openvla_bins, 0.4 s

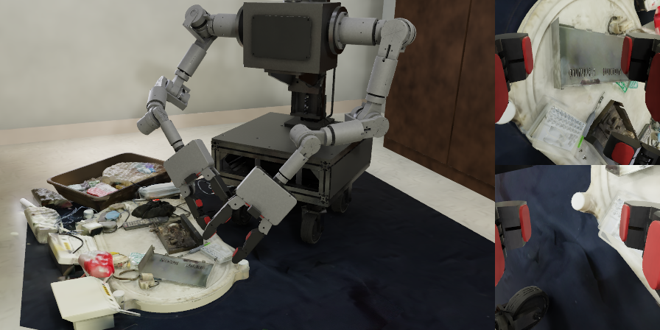R -103 190 1771, 50 86 -15, -73 50 45, 106. L -86 271 1632, -65 74 17, -76 -65 -4, 106. Base. Camera 953, 0 -94 -34

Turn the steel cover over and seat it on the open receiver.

111 130 121 124 129 132 255 122 129 126 129 122 127 255 128 128 128
